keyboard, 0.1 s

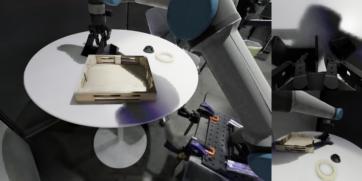R -177 329 731, 0 100 1, 93 0 -36, 36. Camera 388, 5 69 73, 100 -7 0

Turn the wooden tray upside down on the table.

> a1 r12 s10 q1
